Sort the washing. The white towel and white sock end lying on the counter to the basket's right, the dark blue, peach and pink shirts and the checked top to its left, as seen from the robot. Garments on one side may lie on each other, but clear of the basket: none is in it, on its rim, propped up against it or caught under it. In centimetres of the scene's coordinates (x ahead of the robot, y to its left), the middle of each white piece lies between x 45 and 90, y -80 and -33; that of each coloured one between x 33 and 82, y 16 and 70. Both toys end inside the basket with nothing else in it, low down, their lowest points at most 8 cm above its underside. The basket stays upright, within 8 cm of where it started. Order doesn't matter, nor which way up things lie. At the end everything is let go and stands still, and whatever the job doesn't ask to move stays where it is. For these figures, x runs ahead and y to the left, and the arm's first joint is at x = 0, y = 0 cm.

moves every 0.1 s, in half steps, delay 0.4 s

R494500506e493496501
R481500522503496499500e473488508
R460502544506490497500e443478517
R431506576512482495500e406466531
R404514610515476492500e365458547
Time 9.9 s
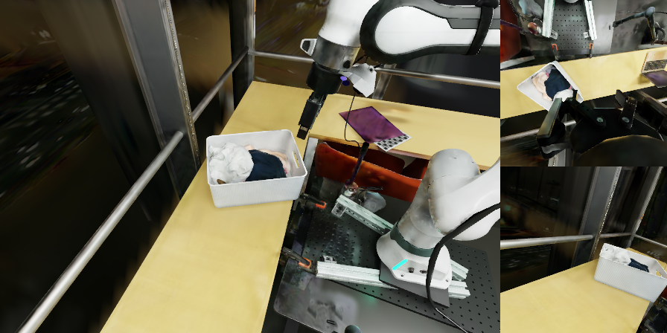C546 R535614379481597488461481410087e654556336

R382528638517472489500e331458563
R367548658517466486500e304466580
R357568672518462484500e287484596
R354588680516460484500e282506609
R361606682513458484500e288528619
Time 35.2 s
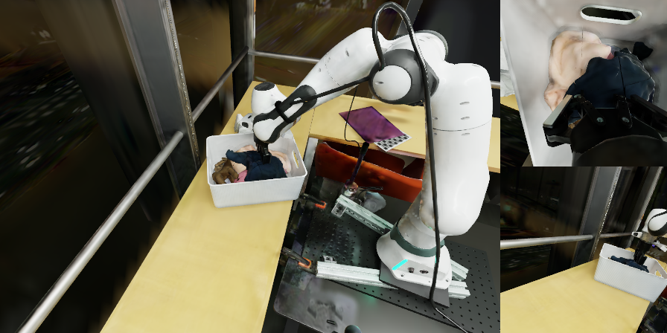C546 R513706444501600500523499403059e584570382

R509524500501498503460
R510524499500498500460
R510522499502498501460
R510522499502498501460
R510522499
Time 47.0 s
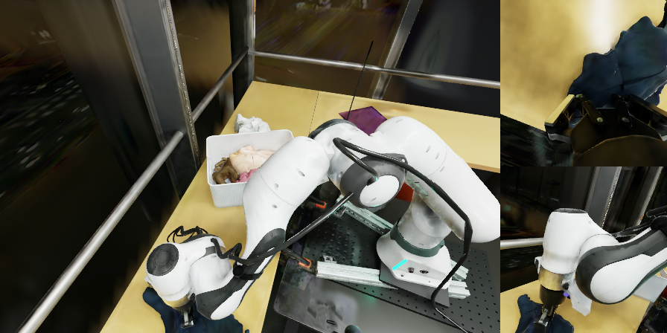C546 R455726307500600500524500403053e551597341

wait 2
R503456499
R504412500
R511376513
R524352527
R542348548503496495500
R556356564503494495500
R566368575503494495500
R571376579501494494500
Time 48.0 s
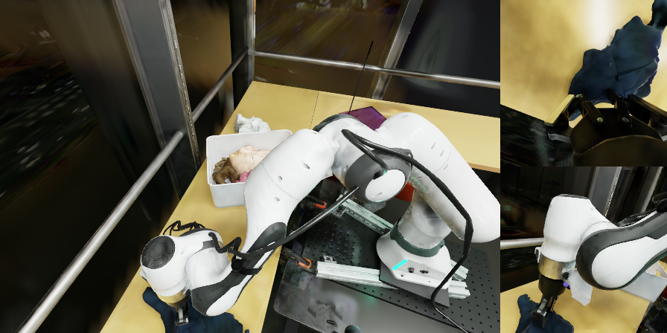C546 R452714308498600499522499402053e554592342

R578388588501494494500
R581396594501494494500
R579418593503494495500
R578438590502496496500
R575454579502496496500
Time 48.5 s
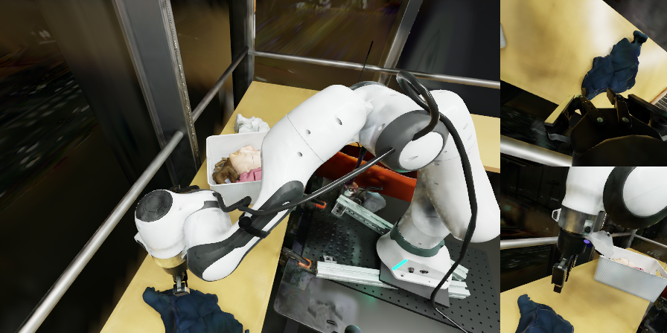C546 R456690320498600499521500402053e564577347

R573466578
R571472579
R566476579500496496500
R566482584
R565486585501498498500
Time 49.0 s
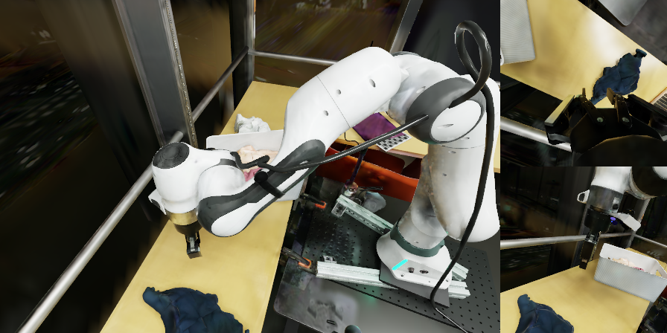C546 R464678338499600500521500402053e575567352

R564488583
R563490582
R560490583502498501500
R556492581
R555492582
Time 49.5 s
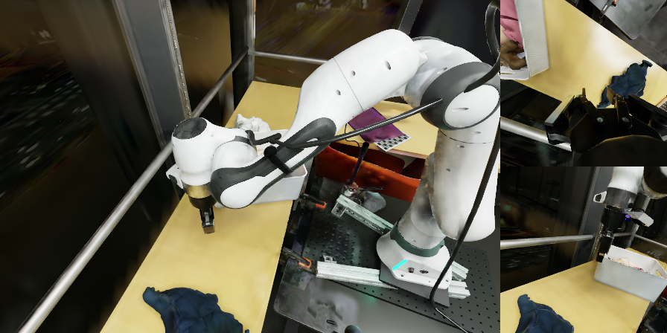C546 R472675354500600500520499402053e582562355

R555492582
R555492580500498500500
R555492580
R555492580
R552492576
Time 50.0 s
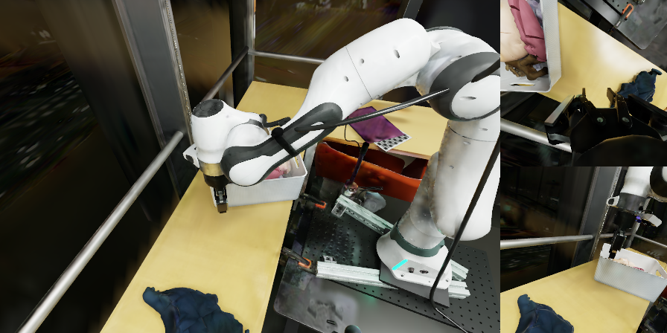C546 R481675372501600500518500402053e588559357

R551492578501498503500
R551492578
R551492578
R551492578
R551492578499498502500
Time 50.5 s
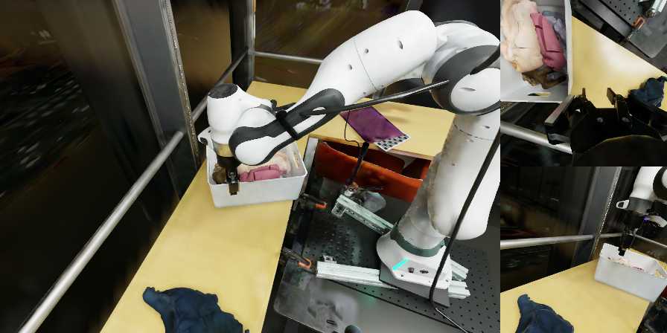C546 R488674387501600500517500401053e592558359

R548494576
R548494576
R549494577
R546494575502496501500
R545492577
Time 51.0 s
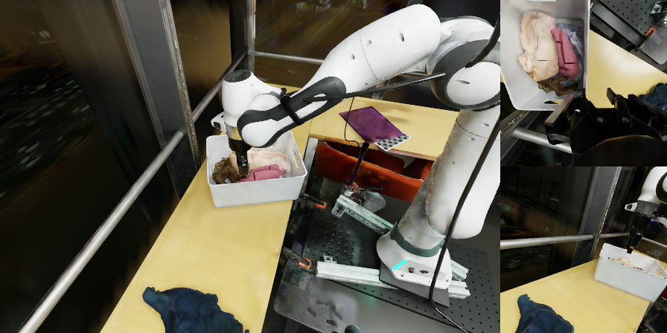C546 R495674404501600500515500401053e594557362

R544492578500498500500
R540490576
R539490580
R536492581499498502500
R532494574
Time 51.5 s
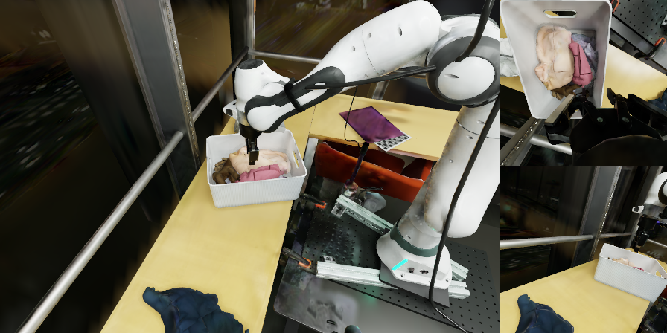C546 R503674420501600500514500401053e596557365

R521496554
R514500546
R510500537
R510502535
R510500533
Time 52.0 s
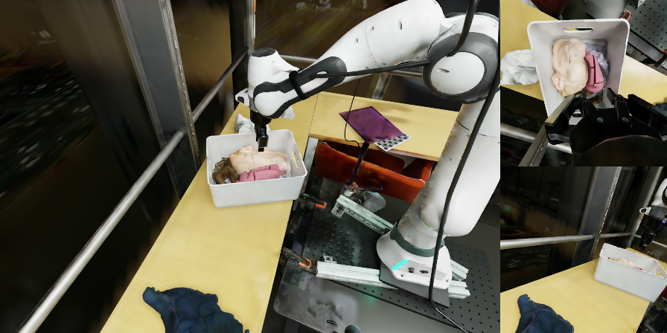C546 R511672435500600501512501401053e598557368

R509500530
R507500524
R506500522
R507500517
R507500517497496496500
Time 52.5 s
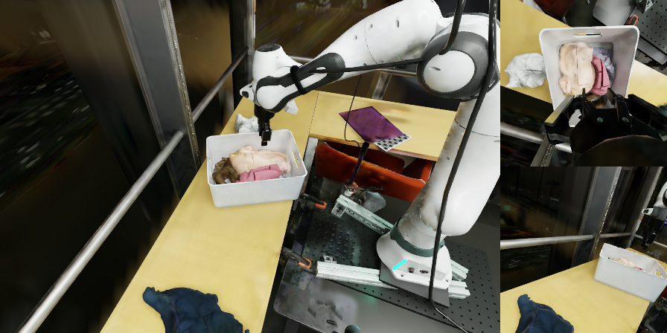C546 R513672442499600501512501401053e598558370

R506500515
R503500511
R503500506
R503500504496496498500
R503498504496496498500
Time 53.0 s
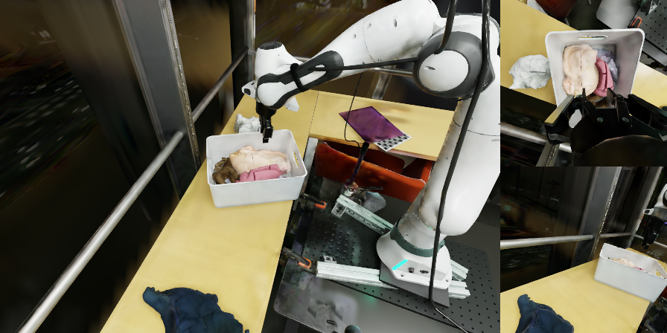C546 R515672445499600501511502401053e597559371

R502498501496496498500
R502498501497496496500
hold
hold
hold
hold
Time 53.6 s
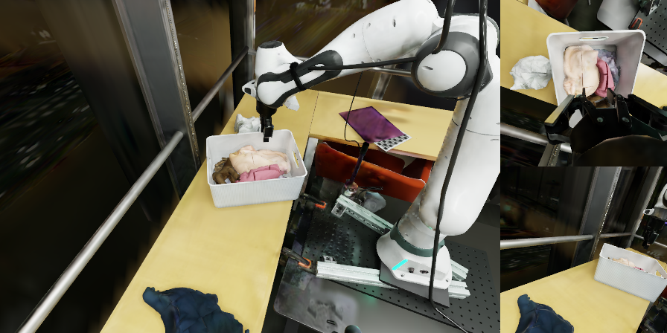C546 R515672446500600501512501401053e597559372

hold
hold
hold
hold
R505530503
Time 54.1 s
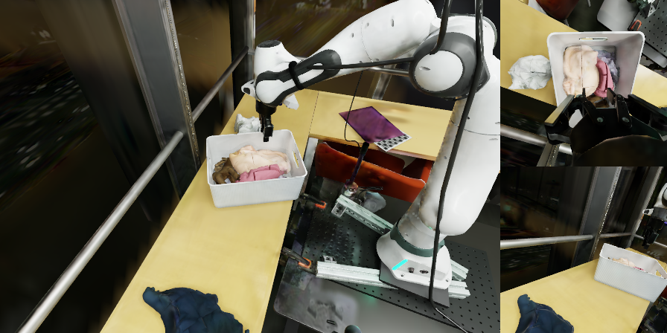C546 R515672446501600500513500401053e596560373

R512558504
R513572505500498500500
R514590508
R514596508
R512586507
R512588504
R510590503
R508580502
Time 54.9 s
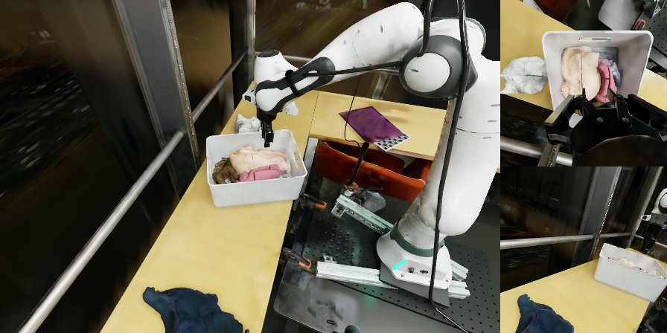C546 R517685447502600499514498401053e592563376

R505582498
R503576499
R501570498
R501560498
R501548498
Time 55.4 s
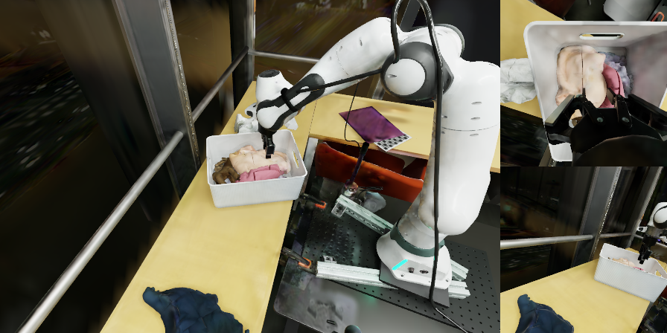C546 R519701448503600499514498401053e588567381

R501540498
R501532498
R499528497
R499528497
R499530497
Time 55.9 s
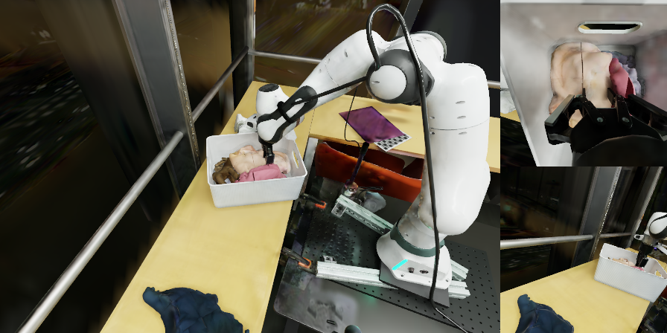C546 R519710448503600499514499401053e584571384

R499534497
R499538497
R499534497500500504460
R498530499500500504460
R498528499503500504460
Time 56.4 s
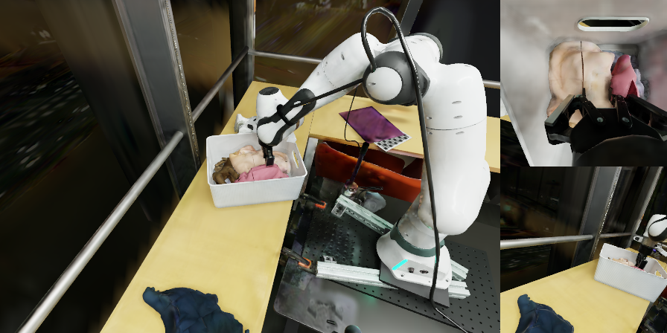C546 R519712448503600499514499401053e583572385

R500528500503500504460
R500528500503500504468
R502528501503500504475
R500528500503500504475
R500528500503500504475
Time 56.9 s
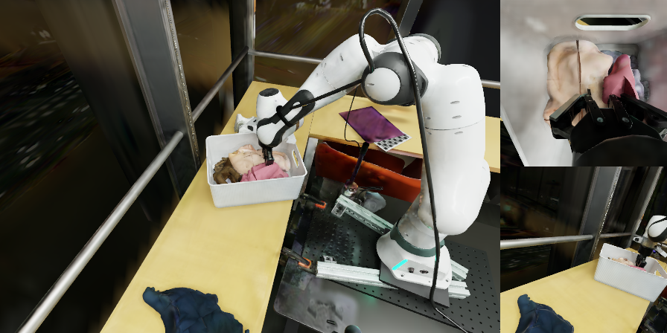C546 R519713447502600499514498401024e583573386

R500528500
R500528500
R500528500
R500528500
R500528500
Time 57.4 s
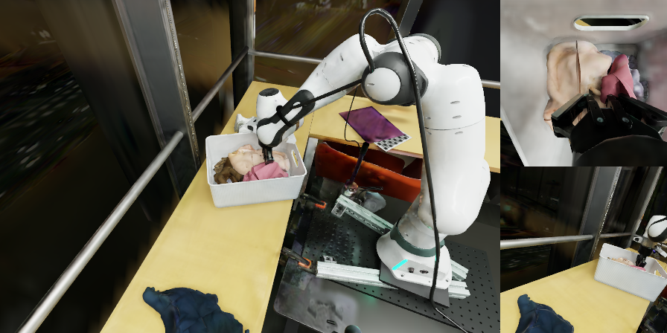C546 R519713447502600499514498401024e583573385

R500528500
R500528500
R500528500
R500528500
R500528500
R500528500
R500528500
R502500501
R502472501
R502434501
R503398499
R502358496
R503332495
R503320486
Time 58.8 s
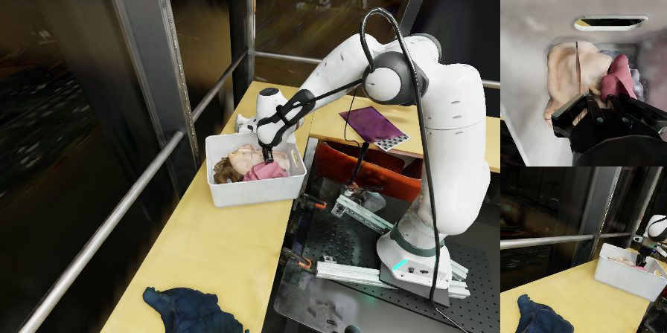C546 R519712447502600499514498401024e585571384

R502318479
R498322470
R496328461
R492334457
R490336456
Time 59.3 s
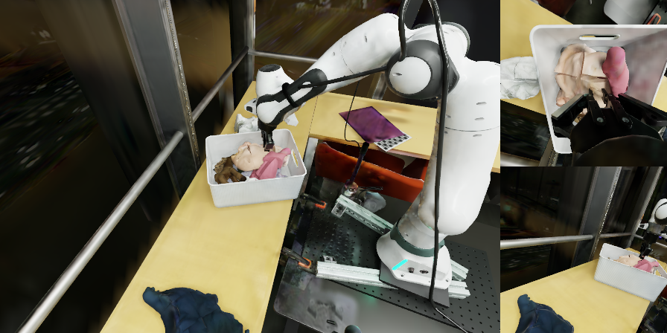C546 R517686448501600499515499401024e592563377

R493386467
R496434478
R499476488
R501498494
R500502496
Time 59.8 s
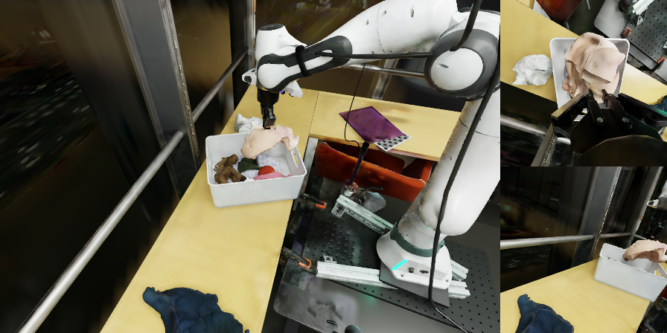C546 R515655442500600499516499401024e601556368

R500500496
hold
hold
hold
hold
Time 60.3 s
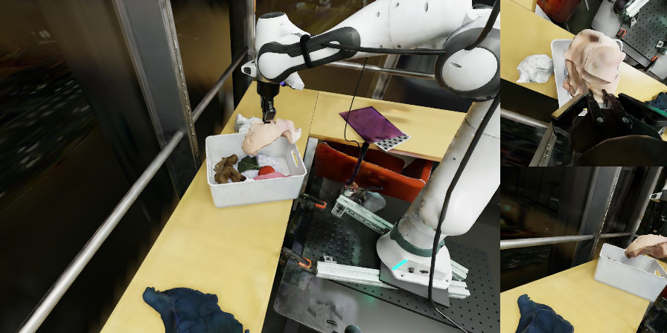C546 R515652441500600499515499401024e603555366

hold
hold
hold
hold
hold
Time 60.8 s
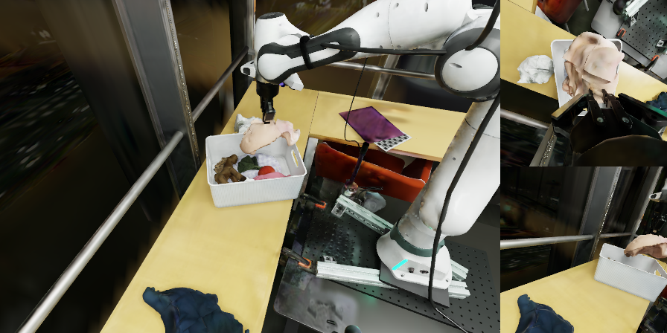C546 R515652441501600499514499401024e603555366

hold
hold
hold
hold
hold
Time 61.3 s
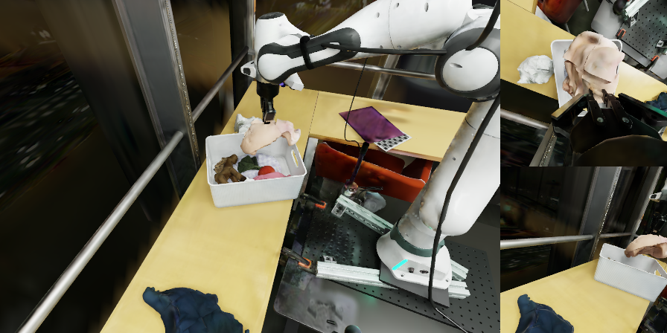C546 R516652441501600499514499401024e603555366

hold
hold
hold
hold
hold
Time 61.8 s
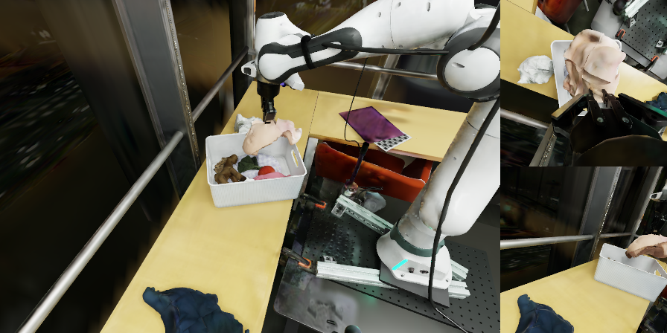C546 R516652441501600499514499401024e603555365

hold
hold
hold
hold
hold
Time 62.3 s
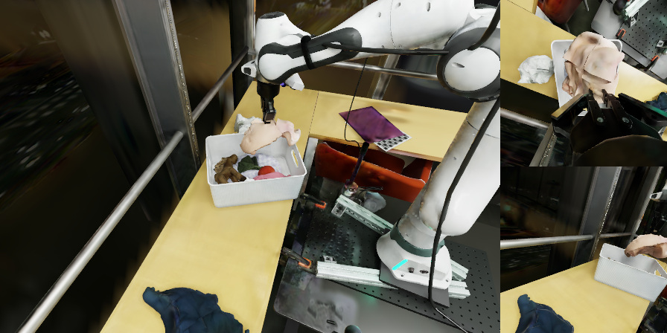C546 R516652441501600500514500401024e603555365

hold
hold
hold
hold
hold
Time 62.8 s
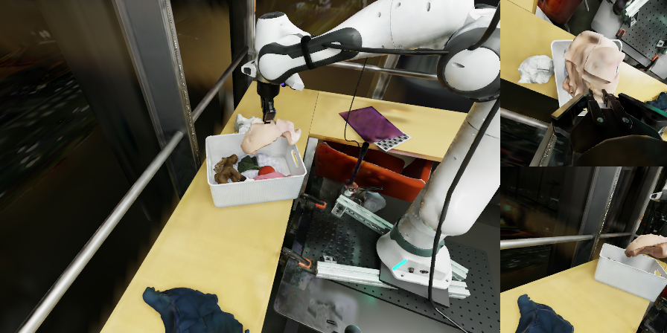C546 R516652441501600500514500401024e603555365

hold
hold
hold
hold
hold
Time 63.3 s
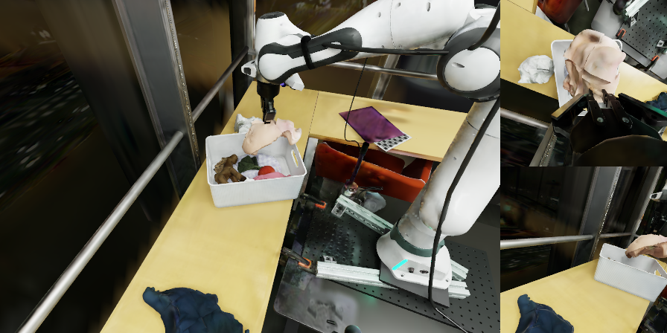C546 R516652441501600500514500401024e603555365

hold
hold
hold
hold
hold
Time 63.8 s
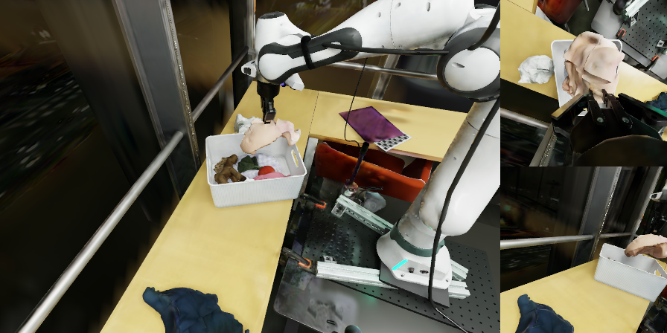C546 R516652441501600500514500401024e603555365

hold
hold
hold
hold
hold
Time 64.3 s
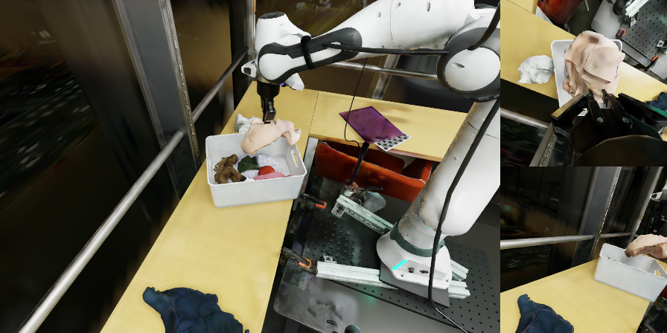C546 R516652441501600500514500401024e603555365

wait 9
R487500473
R477500446
R469500427
R467500409
R468496403
R474492406
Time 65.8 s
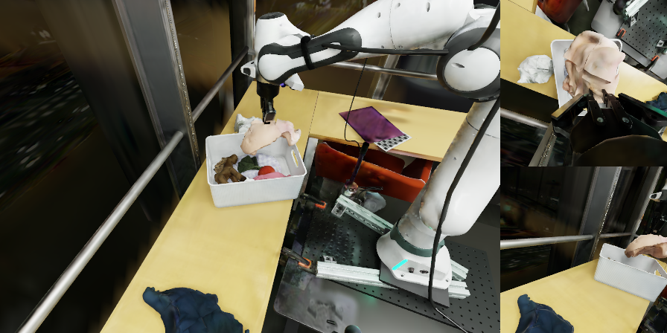C546 R513652438501600500516499401024e603555365

R476490405
R478490406
R481492410
R479494409
R477494408
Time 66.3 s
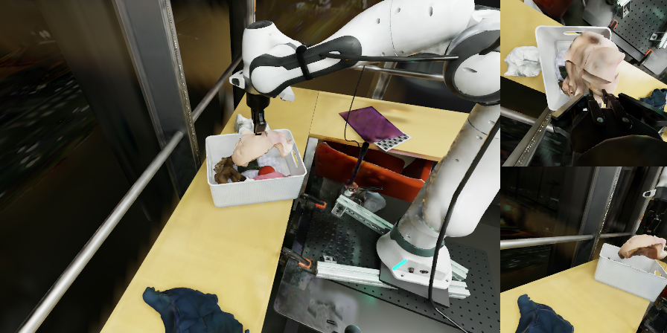C546 R505653421501600499516499401024e603554361

R480494412
R478494411
R476494410
R479494413
R477496412
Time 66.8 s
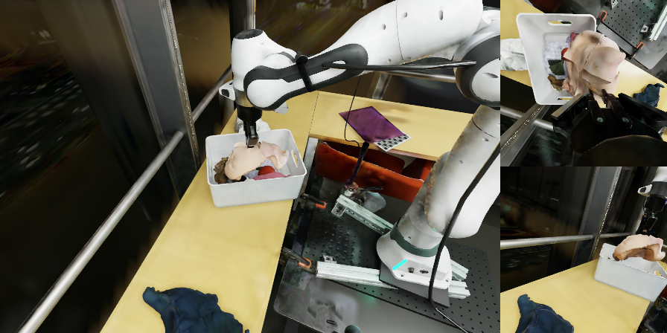C546 R498653405501600499516499401024e603554358

R477500412
R478502415
R476510414
R473516415
R472522421
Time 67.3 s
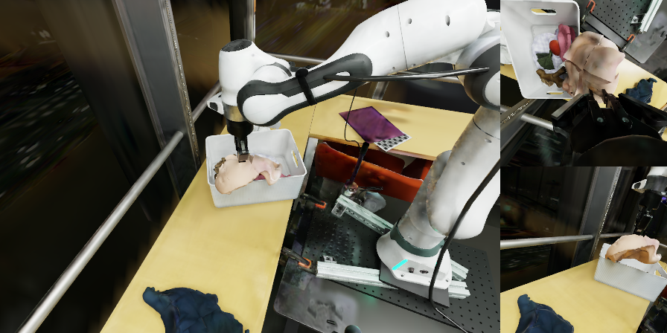C546 R493653390501600499516499401024e602554355

R471532423
R470538425
R470540429
R470548429
R469552431
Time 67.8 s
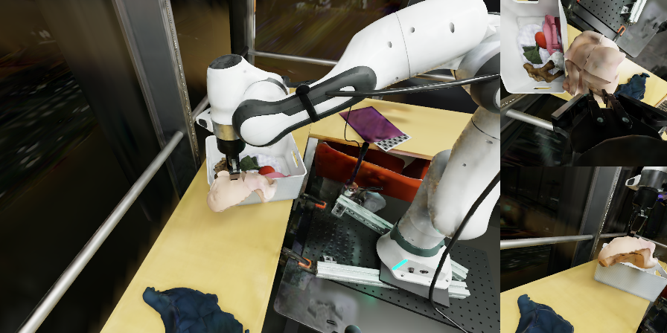C546 R487655374500600499516499401024e600554353

R471554436
R472560439
R471564441
R472564446
R472568446
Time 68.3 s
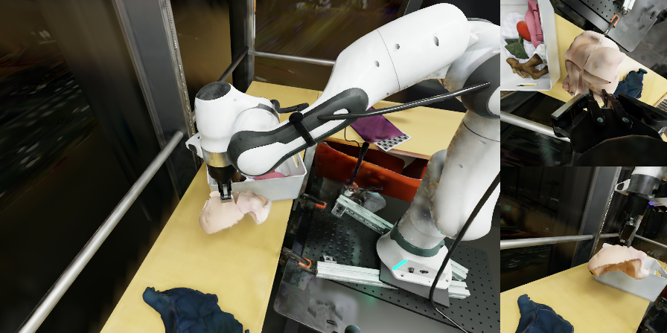C546 R481665359500600499516499401024e593557353

R471570448
R472568451
R471572453
R472576455
R472576460
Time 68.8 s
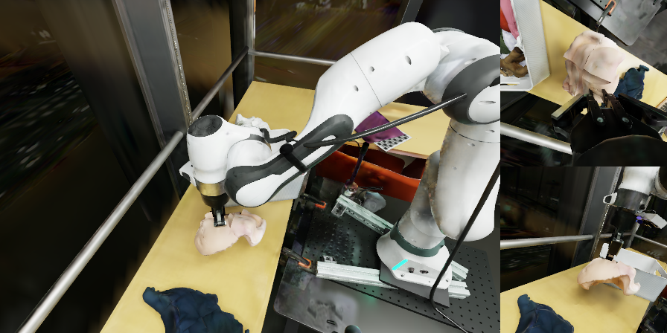C546 R478679348500600500516500401024e585561353

R475582466
R476586473
R477584479
R481588485
R481586490
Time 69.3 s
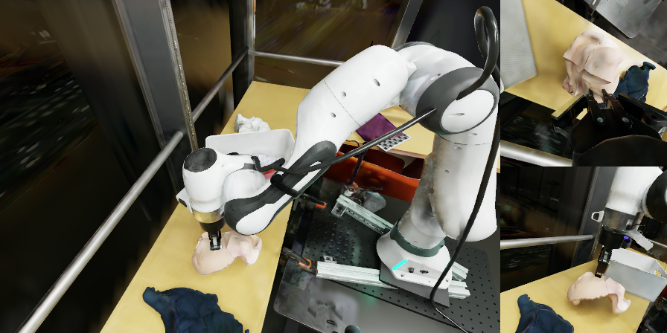C546 R475692341500600500516500401024e577566353

R484580491
R485562494
R487552495
R488542498
R488536498
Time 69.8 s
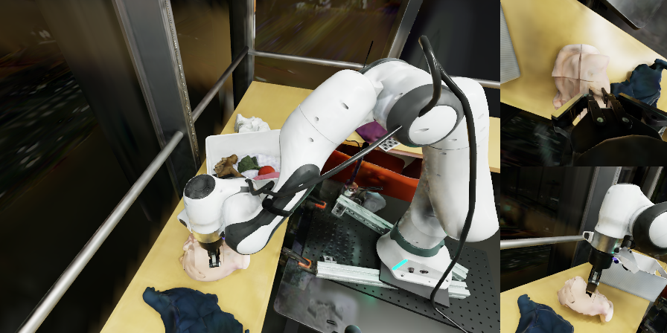C546 R473708337501600499516499401024e568573353

R491534500503506499490
R495530502503506499490
R495530504503506499490
R497530505501506498490
R499532506501506498490
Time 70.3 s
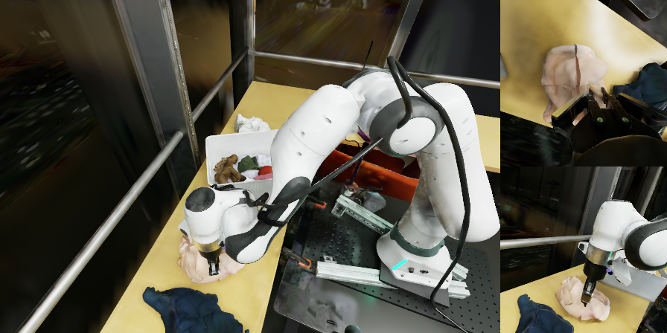C546 R472716336500600499517499401024e564577353

R498534508502506496490
R500534509502506496490
R500530509502506496522
R501526510502506496522
R501522510502506496522
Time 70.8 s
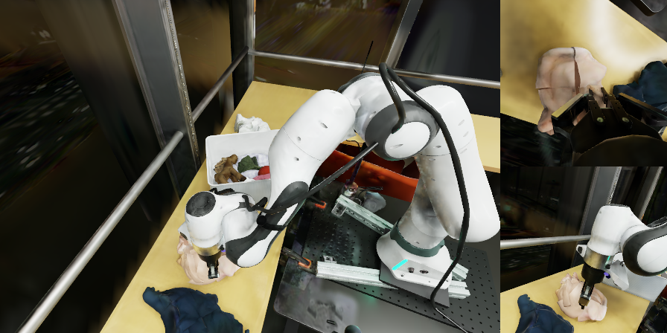C546 R471718335499600499517499401024e562579353

R501518507502506496516
R496508503501504498507
R496500498
hold
hold
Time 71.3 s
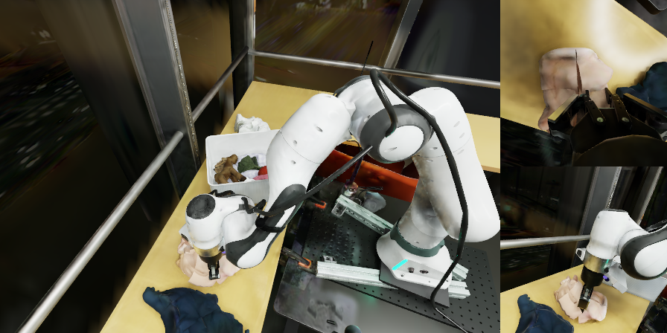C546 R472722336500600500515500401046e561581353

hold
hold
hold
hold
hold
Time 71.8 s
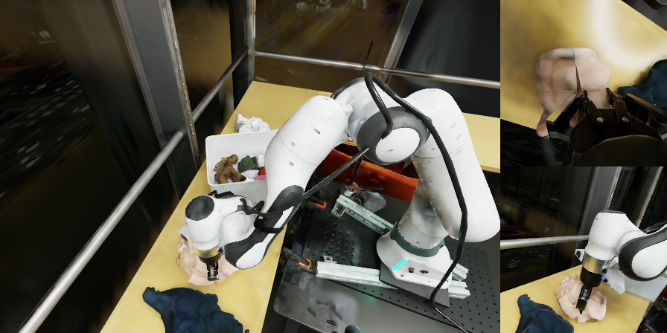C546 R471722336500600500514500401046e560582353

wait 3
R500458500
R500416500
R506378510
R513352518
R526346532
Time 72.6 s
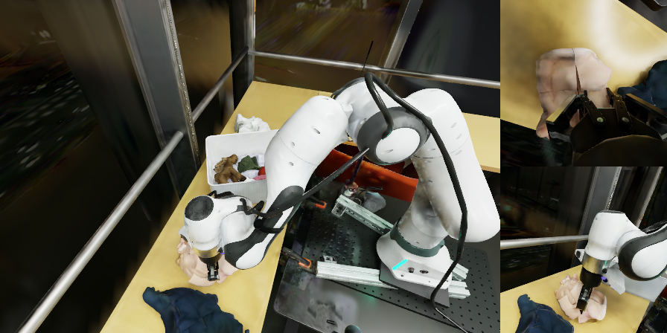C546 R471722336501600500514500401046e561580353

R541352542
R553364554
R561374560
R570392572
R576404582
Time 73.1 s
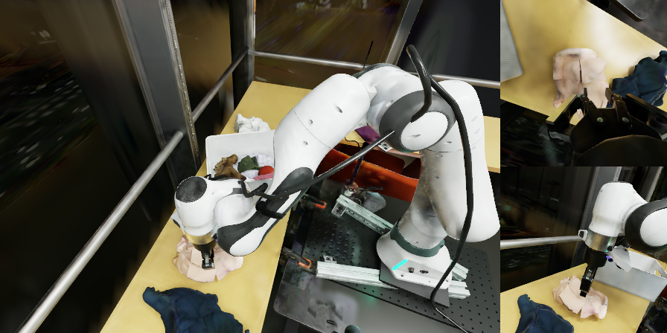C546 R470700339501600502513502401046e570572353

R578428583
R576448582
R570464572
R568476571
R566480572
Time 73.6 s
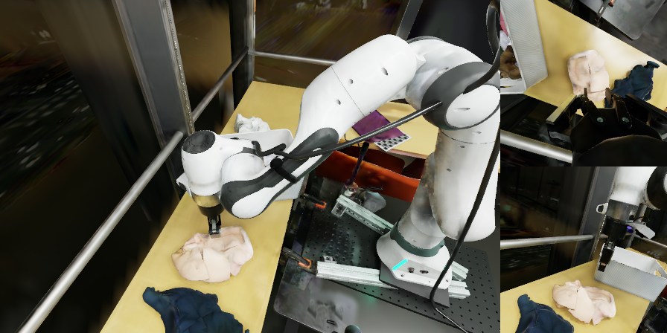C546 R478680354501600502513501401046e583562354

R563484568
R563486573
R562488575
R559488571
R559490571497498505500
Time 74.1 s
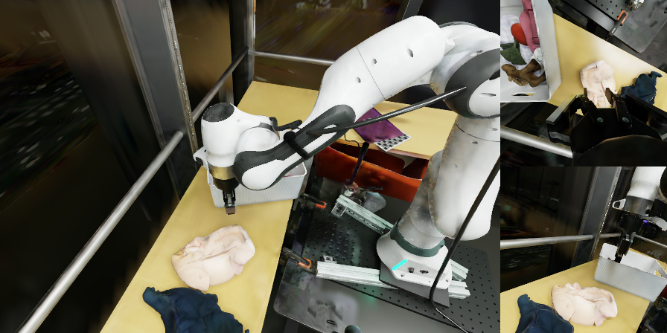C546 R487675369502600501513501401046e592557355

R558490573497498505500
R556490569497498505500
R555490571496498507500
R556492573496498507500
R553492570496498507500
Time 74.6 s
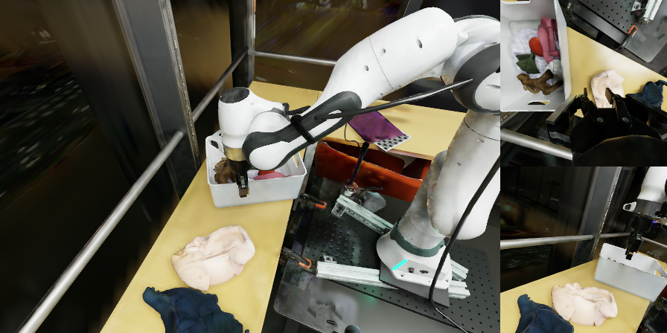C546 R496674384503600501513501401046e598555356

R552492572498498508500
R551492573498496508500
R548492567498496508500
R549492570498496508500
R547494569498498508500
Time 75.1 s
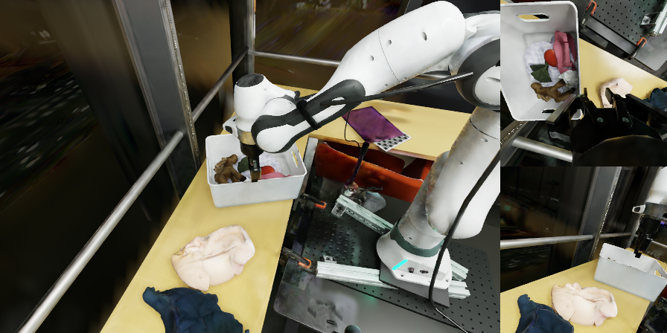C546 R505674399504600501512500401046e601554358

R544494565498498508500
R533494545498498508500
R528494536498496508500
R522494530498496508500
R521494528498496508500
